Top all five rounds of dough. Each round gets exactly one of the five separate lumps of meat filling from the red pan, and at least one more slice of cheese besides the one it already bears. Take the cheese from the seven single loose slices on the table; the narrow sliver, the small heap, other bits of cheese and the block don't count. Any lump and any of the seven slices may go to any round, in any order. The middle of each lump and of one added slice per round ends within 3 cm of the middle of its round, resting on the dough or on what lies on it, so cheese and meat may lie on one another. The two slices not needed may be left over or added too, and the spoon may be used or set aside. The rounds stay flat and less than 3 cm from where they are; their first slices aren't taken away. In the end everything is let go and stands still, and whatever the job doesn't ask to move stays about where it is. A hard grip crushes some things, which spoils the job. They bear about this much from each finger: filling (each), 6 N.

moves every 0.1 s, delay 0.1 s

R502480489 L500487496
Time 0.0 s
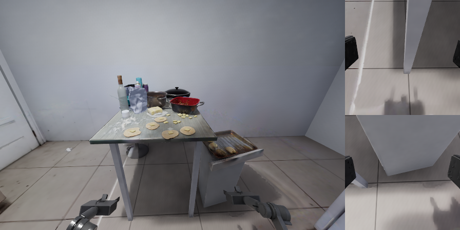C523 R607708388499569572600499502094e614663252 L397712379500567575600500500094e390665240 E500523

R508457479 L501474494
R510451478 L501470493
R511448482 L502470493
R511448485 L501471493
R510445488 L501471492
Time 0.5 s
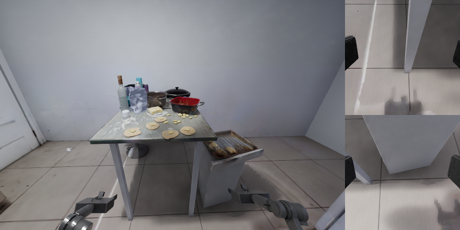C523 R609686378499570572600500502094e617662251 L396699375500567575600500500094e388665239 E500523

R510447490 L502471492
R510445493 L502471493
R510445495 L501470493
R510443497 L496477492501499501500
R508465499 L501480496500500500500
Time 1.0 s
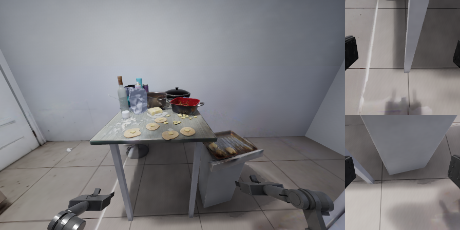C523 R613658374499569572600500502094e622657262 L395685369499567575600501500094e374657245 E500523

R507465500e509494530 L505476496e264337642
R507450499e512487542 L502470494e258318654
R507441502e513480547 L491476485501503503500e301324635
R506465502e508488528 L481489478498500504500e368353606
R506466503e506481519 L468489476498499504500e418381565
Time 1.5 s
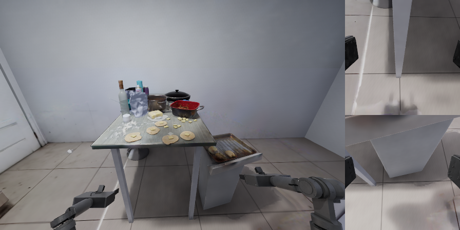C523 R615648376499568573600499502094e625656273 L404684372505565576600495498094e340641263 E500523

R505475501 L470487483498498504500e464427526
R505464503 L492481494500500502500
R505473502 L502484497
R505464504 L502482496
R504473502 L502486496
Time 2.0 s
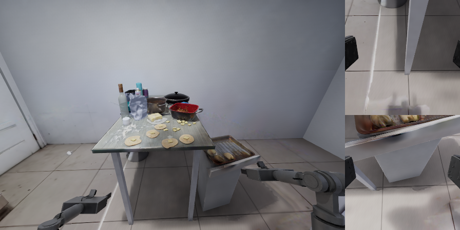C522 R614634375499569572600500502094e625644279 L393676368500565576600500499094e322612276 E500523

R504465504500501500500 L502482496
R504473502 L502486495
R503464504500500499500e508467515 L502481495
R504474502e508473508 L502485496
R504463506498501499500 L502482496
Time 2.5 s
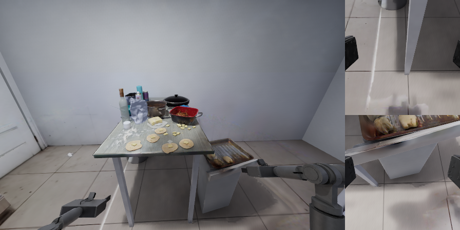C523 R613634375500572570600499501094e624645284 L391683365501565576600500498094e319618275 E500523

R503473503 L502486495
R504463506499501500500 L502482495
R503475503 L502485496
R502464505498500500500 L502481496
R502473503 L502486496
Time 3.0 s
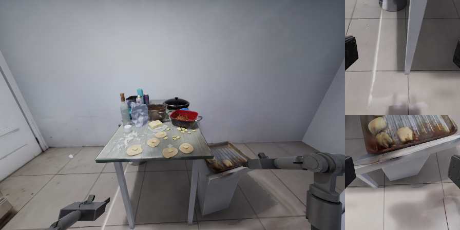C523 R616632379498577564600500504094e630640297 L394685361499565576600500501094e324619269 E500523

R503464506498501500500 L502482495
R502474503 L502485495
R502464507498501499500e504463516 L502481495
R502474504e505471510 L502486496
R501465507499500500500 L502482496
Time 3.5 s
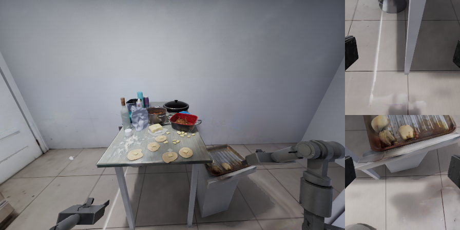C523 R609628383499578563600499503094e623637304 L388690358499565576600500501094e318623267 E500523

R501474504 L502485496
R500464507498501500500 L501482495
R501474504 L502486496
R500465507498501500500 L502481495
R501475504 L502486495
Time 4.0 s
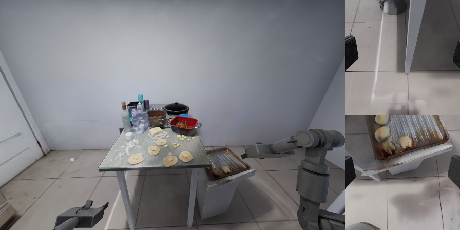C523 R610620384500583556600500501094e623623312 L389685360500565576600500500094e317617270 E500523

R499465507498500500500 L502482495
R500474505 L502485496
R499464508498501500500 L502481496
R500474504 L502486496
R497465508499500499500 L502482495
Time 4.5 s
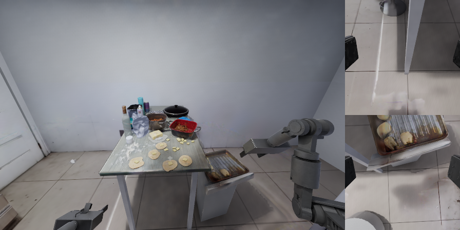C523 R614618382499584554600500501094e627622312 L394693351500565576600500500094e323624261 E500523

R499475505 L502486496
R498466507498501500500 L501482495
R499475505 L502486495
R496466508498500500500e489463512 L502481495
R498474506e489472508 L502485496
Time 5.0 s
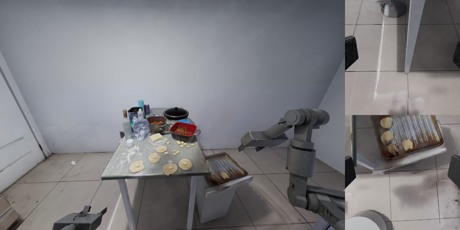C523 R611613388499589546600500502094e624612323 L394691352500565576600500500094e323621263 E500523

R495466508498500500500 L502482495
R498474505 L502486496
R496466508498501500500 L502482496
R497475506 L502486496
R495466508498501500500 L502481495
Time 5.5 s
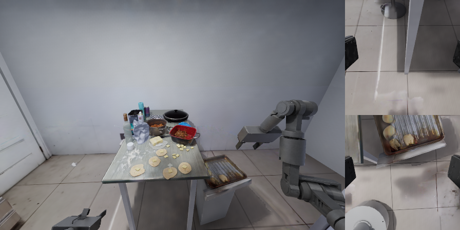C523 R604606388499589545600500502094e613607322 L390693346500565576600500500094e319623258 E500523

R497475506 L502486496
R497491500e474487503 L502493498
R501495501e488496501 L502498500
R502498501 L502499500
R503497501 L502499500
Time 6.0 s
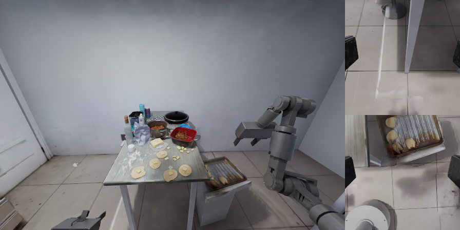C523 R605609393500591542600500500094e603607330 L392697350501565576600500499094e320626262 E500523

R503497500
R503498500
R502499501
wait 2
B504497506
B509494511
B513492515
B515490516
B516489519
B516489519
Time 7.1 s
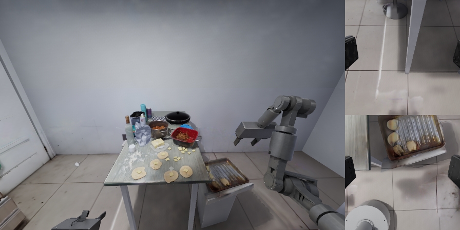C523 R600607397499591542600500502094e598605333 L387695351500565576600500501094e317623263 E500523

B516489520
B516489520
B516489520
B516489520
B516489519
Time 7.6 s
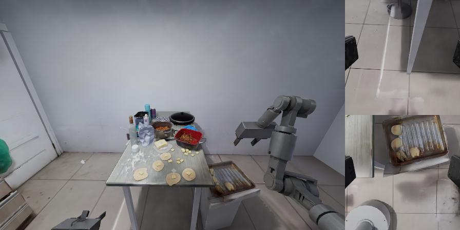C523 R606605394499591542600500501094e604603330 L393693349500565576600500500094e322622262 E500523

B516489519
B516489519
B516489520
B516489520
B515489520
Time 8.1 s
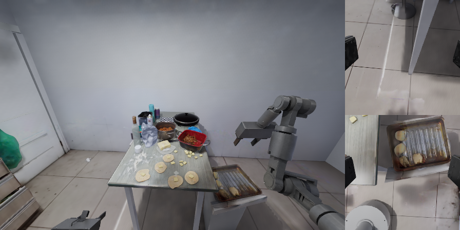C523 R605609393499591542600500502094e603607329 L392697346500565576600500501094e322625258 E500523

B515489520
B515489519
B516489519
B516489520
B516489520
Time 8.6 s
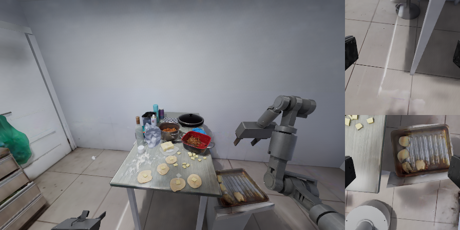C522 R601604397499591542600500501094e599602334 L388692353500565576600500500094e317620266 E500523

B516489520
B516489520
B516488519
B516488519
B516488519
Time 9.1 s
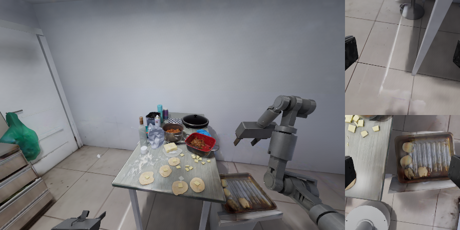C523 R607610395499591542600500501094e605608331 L394698350500565576600500500094e323627263 E500523

B515489520
B515489520
B515489520
B516489520
B516489520
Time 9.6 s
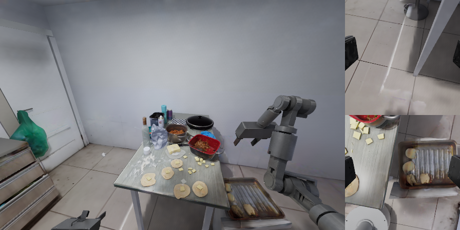C522 R603605395499591542600500501094e602603332 L391693350500565576600500500094e320621263 E500523

B516489519
B516489519
B515489519
B515489519
B515489520
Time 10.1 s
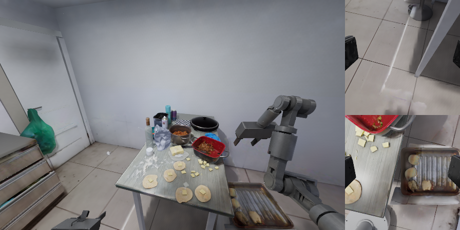C523 R604607394499591542600500501094e602605330 L391695349500565576600500500094e320623261 E500523

B516489520
B516488520
B516488520
B516488519
B515489519
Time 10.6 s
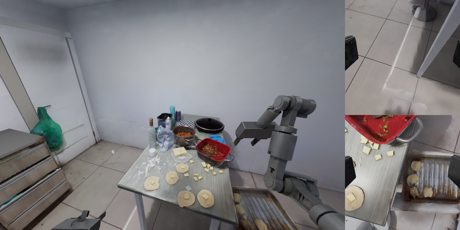C522 R603605397499591542600500502094e602603334 L390693350499565576600500501094e321621261 E500523

B515489519
B515489520
B515489520
B516489520
B516489520
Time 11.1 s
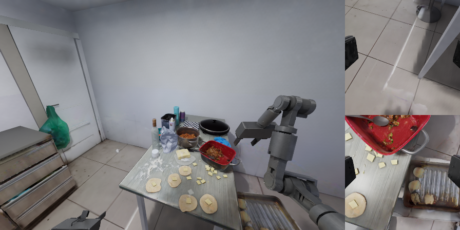C523 R605606400499591542600500503094e605604337 L393694352499565576600500502094e324622264 E500523

B516488519
B516488519
B515488519
B515489520
B515489520
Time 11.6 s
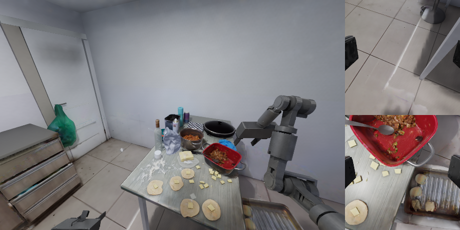C523 R604606396499591542600500502094e603604332 L392693349499565576600500501094e321622261 E500523

B515489520
B515489520
B516488519
B516488519
B516488520
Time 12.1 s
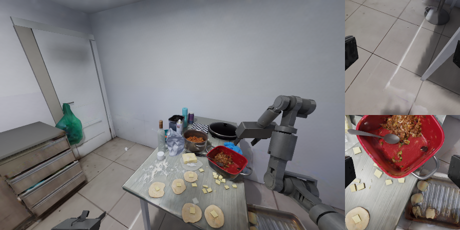C522 R605605399499591542600500502094e604602336 L392692353499565576600500501094e322621265 E500523

B515489520
B515489520
B515489520
B515489519
B515488519
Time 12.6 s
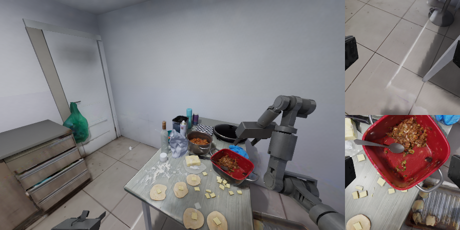C523 R602610394499591542600500502094e601608331 L390698348499565576600500501094e319627260 E500523

B515488519
B515489519
B515489520
B516489520
B516489520
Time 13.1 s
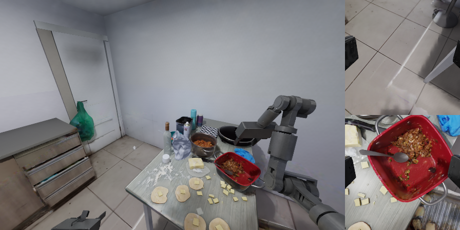C523 R605609394500591542600500501094e603606330 L392696350500565576600500500094e321625263 E500523

B516488520
B515488519
B515489519
B515489520
B515489520
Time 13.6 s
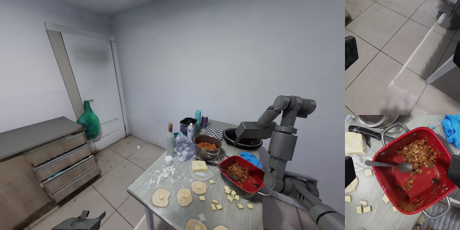C523 R603607396499591542600500502094e602605331 L391695349499565576600500501094e320624261 E500523

B511492514
B507494509
hold
hold
hold
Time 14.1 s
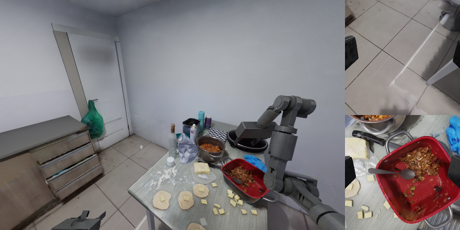C523 R607605390500591542600500501094e605603326 L394693346500565576600500500094e322621258 E498524

hold
hold
hold
E363662
E363662
E409616
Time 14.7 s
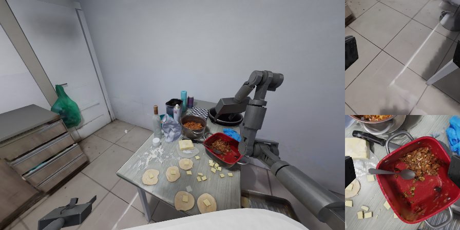C532 R581605409493591541599500515094e589603346 L377693335489565575599500514094e319622238 E486539

E476545
E498508
hold
hold
R497504498e500503498
R487519493499500498500e499513493
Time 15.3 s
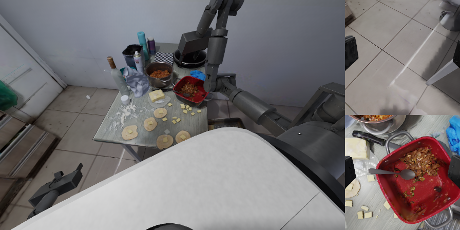C555 R522598417480591537589501546094e550599358 L354686280465565567589500546094e331614170 E473555

R475539484498500496500e498526486
R465557473497500495500e498537478
R459571462495499495500e499543471
R456581449493498495500e500547466
R456586437493498496500e502547461
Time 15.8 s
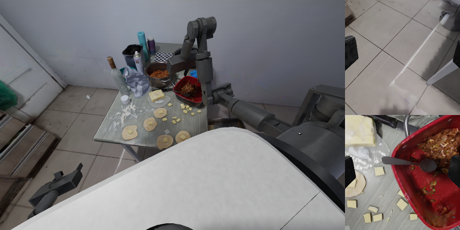C555 R504630401488595530589496546094e550615347 L354686280465565567589500546094e331614170 E473555

R461584428492498497500e504544459
R468577425491498497500e505538461
R475565429491498498500e505531465
R483547443493498499500e505522473
R491528464496498499500e504513484
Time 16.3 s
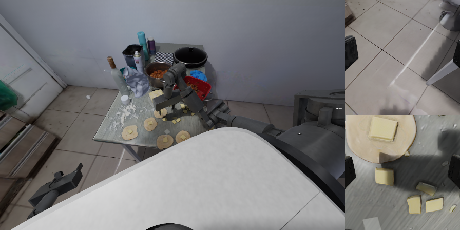C555 R489669362492599515587500549094e552633330 L354686280465565567589500546094e331614170 E473555

R497510486e502505494
R499501497
hold
hold
hold
R500501501500501500460
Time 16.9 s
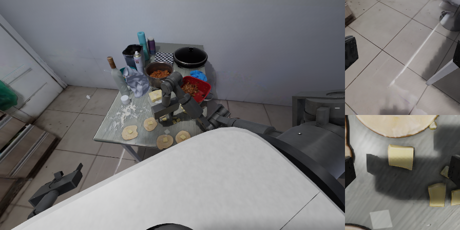C555 R488671360492599514587500550094e553636327 L354686280465565567589500546094e331614170 E473555

R499502502500501500460
R499503502500500500472
R499503501500500500488
R499503501500500500495
R499503501
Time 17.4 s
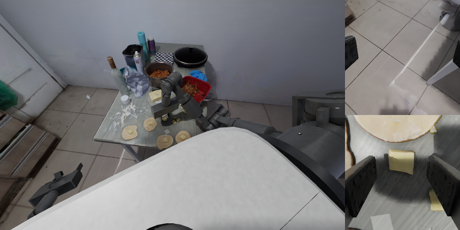C555 R487671361492599515587500549049e553636327 L354686280465565567589500546094e331614170 E473555

R499502501
R499502501
R500503501
R499503501
R499503501
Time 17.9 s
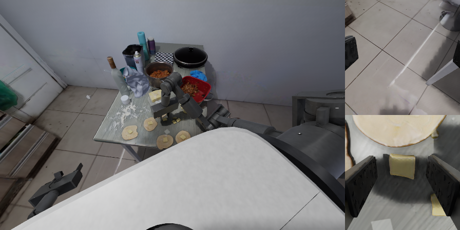C555 R486672362491599515587500548048e553636327 L354686280465565567589500546094e331614169 E473555

R499503501
R500503501
R500503501
R500504501
R500504500
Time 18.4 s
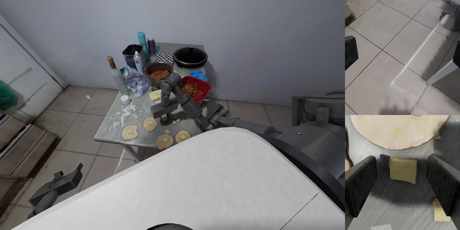C555 R486674363491598515587501549048e553636326 L354686280465565567589500546094e331614169 E473555

R500503500
R499502500
R500502500
R500502500
R500502500
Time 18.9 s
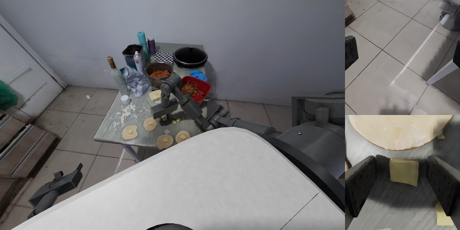C555 R485675363491598515587501549048e553637326 L354686280465565567589500546094e331614169 E473555

R500502500
R500502500
R500502500
R500503500
R500503500
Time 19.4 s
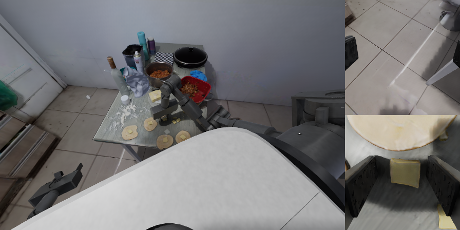C555 R485677362491598515587501549048e554637325 L354686280465565567589500546094e331614169 E473555

R500502500
hold
hold
R500499500
R501498500
R501498499
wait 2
R500499500
R500499500500500500477
R500499500500500500477
R500500500500500500492
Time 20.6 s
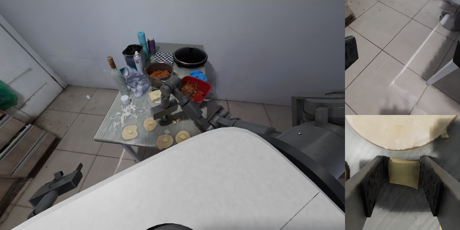C555 R485677362491599515587501549028e554637325 L354686280465565567589500546094e331614169 E473555

hold
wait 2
R500492499
R501484498
R488476514499493500500
R475471530499485500500
